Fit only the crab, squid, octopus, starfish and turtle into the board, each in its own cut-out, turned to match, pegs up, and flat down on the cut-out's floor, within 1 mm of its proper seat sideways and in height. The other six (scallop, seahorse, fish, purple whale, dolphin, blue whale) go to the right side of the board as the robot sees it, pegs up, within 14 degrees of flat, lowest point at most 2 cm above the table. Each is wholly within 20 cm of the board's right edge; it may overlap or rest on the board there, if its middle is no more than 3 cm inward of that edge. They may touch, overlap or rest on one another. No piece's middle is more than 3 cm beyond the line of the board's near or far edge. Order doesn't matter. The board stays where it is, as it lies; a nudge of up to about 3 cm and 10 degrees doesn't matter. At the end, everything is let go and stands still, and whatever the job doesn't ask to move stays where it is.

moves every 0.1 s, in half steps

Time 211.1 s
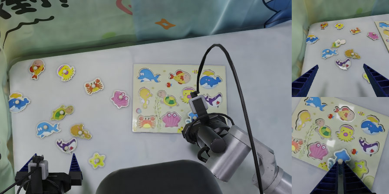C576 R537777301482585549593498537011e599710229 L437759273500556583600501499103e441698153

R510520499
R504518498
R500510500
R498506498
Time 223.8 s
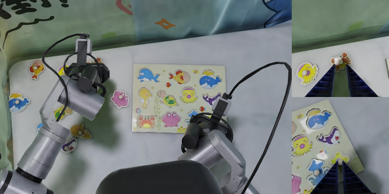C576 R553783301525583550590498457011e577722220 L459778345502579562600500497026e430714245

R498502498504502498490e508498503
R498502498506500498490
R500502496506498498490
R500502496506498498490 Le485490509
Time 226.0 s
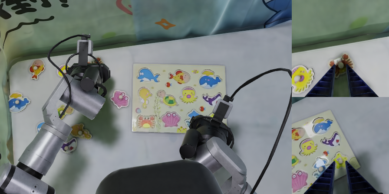C576 R552775300527579555590499457025e579721218 L459785347502579562600499498026e431713248

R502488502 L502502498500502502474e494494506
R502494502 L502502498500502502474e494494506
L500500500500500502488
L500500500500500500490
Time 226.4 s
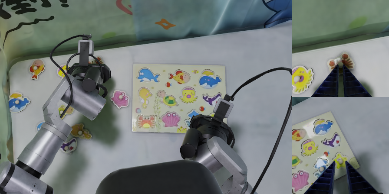C576 R552774300527579555590500457025e579721219 L459785347502578562600500497011e430712248

L500502500500500500490
L498502500500500500490
hold
hold
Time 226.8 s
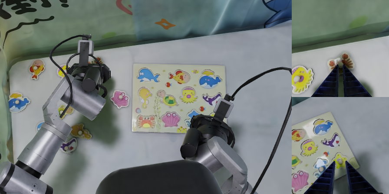C576 R553774301527579555590499457025e579721219 L459785347502579562600500497011e430712248

hold
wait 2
L500488500
L500476500
L508464495
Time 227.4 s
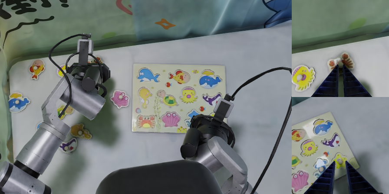C576 R553774301527579555590499457025e579721219 L459782347501579562600500497011e429712248

L513458489500504500490
L535466461498512500490
L553478436496518500490
L577492414494524500490
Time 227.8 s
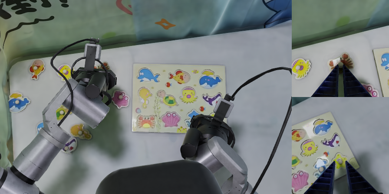C576 R553774301527579555590499457025e579721219 L467776338507580560599500488011e426713244

L581496406494526500490
L586500400494528502490
L584500402494528502490
L586500400494528502490
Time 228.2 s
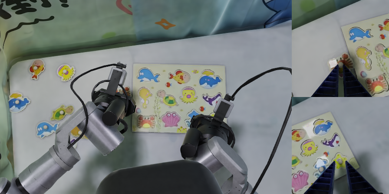C576 R553774301527579555590499457025e579721219 L484776318517583554595501469011e425716238

L586498400494526502490
L577504412494524502490
L568508423496522502490
L542516451498512500490
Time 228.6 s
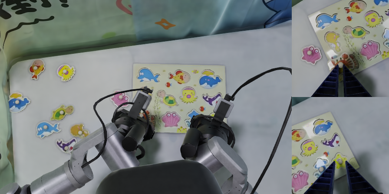C576 R553774301527579555590499457025e579721219 L497777302523585548589501455011e428719235

L524520474498506500490
L507520490
L504518496
L500512498
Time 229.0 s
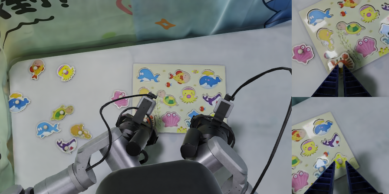C576 R553774301527579555590499457025e579721219 L500780299524585547588501453011e429720234

L500504496
hold
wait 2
L504506496498502498490
L506510494
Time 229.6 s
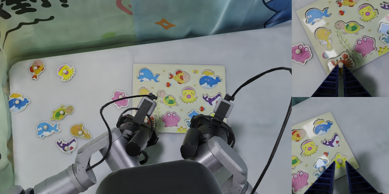C576 R553774301527579555590499457025e579721219 L500781299525585546588500452011e429720233

L500512496
L498512498
L500508500
L500504502
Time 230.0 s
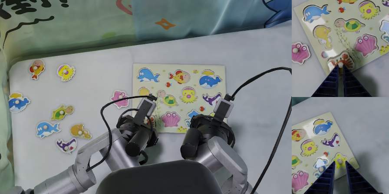C576 R553774301527579555590499457025e579721219 L500783299525585546588499452011e429720233

L502502502e495494512
L504502504502500500490e493494512
L500502506504502500490
L500502504504502498490
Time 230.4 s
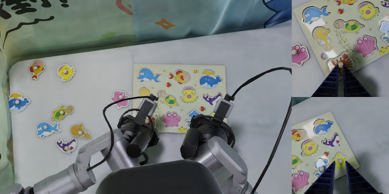C576 R553774301527579555590499457025e579721219 L501783299526585547588499452011e429719234

hold
L498502498502496498490
L498502500504498498490
L500502498504504496490
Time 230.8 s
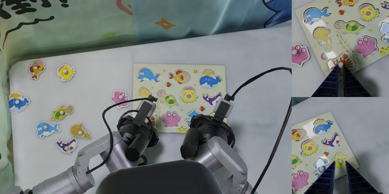C576 R553774301527579555590499457025e579721219 L501784299527583549588500452011e428720233

L498502498504502496490
L498504496504498496490
L500504496506498496490
L498504496506500498490
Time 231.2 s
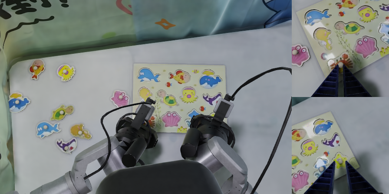C576 R553774301527579555590499457025e579721219 L501784299529580553588500452011e426720230

L498502496
hold
hold
hold
L498502498498500500516
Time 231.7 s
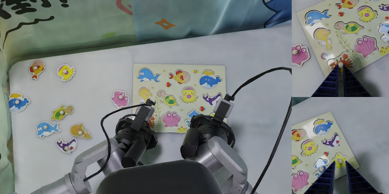C576 R553774301527579555590499457025e579721219 L501784299529579553588500452011e426720229

L500502500498500500516
L498500502500500500512
hold
hold
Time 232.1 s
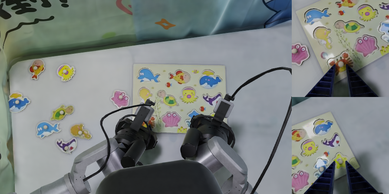C576 R553774301527579555590499457025e579721219 L501784299529580553588500452026e426720229

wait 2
L502488502
L502476502
R492500499500496500500 L494466506500498500500
R482500499500492500500 L485462507
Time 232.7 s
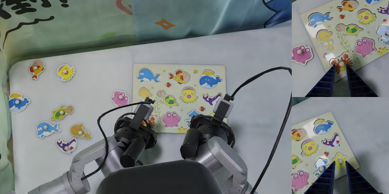C576 R552774300526579555591499458025e579721219 L500780299529580553588499452026e424719230

R446502496500476500500 L456468523502490498500
R414502493502462498500 L429478537502484498500
R388502489504452500500 L404490547500480500500
R377502487504444500500e491504507 L396494552500478500500
